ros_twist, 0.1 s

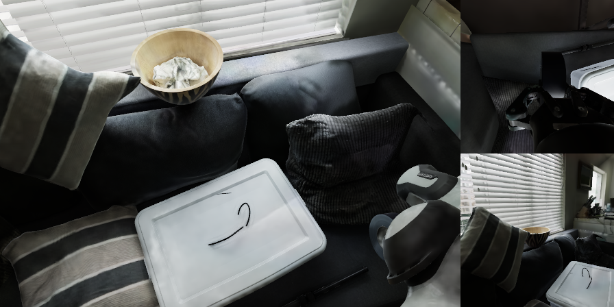R 249 -582 258, 1 15 -99, 11 98 15, 50. Camera 137 4 1179, 51 -16 -85, -31 -95 0

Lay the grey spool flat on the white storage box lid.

twist: {linear: {x: 0.007, y: 0.010, z: 0.023}, angular: {x: 0.05, y: -0.02, z: -0.05}}
gripper: {position: 0.009}
